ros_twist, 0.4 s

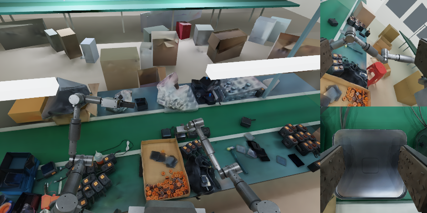R 732 -154 73, 43 10 -90, 20 -98 -1, 50. L 561 205 558, 0 -99 -15, -77 -10 64, 78. Camera -120 46 1252, 70 -1 -71, 2 -100 3

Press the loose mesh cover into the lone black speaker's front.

right_twist: {linear: {x: 0.002, y: 0.000, z: -0.007}, angular: {x: -0.02, y: 0.01, z: 0.00}}
right_gripper: {position: 0.047}
left_twist: {linear: {x: 0.000, y: 0.000, z: 0.000}, angular: {x: 0.00, y: 0.00, z: 0.00}}
left_gripper: {position: 0.078}
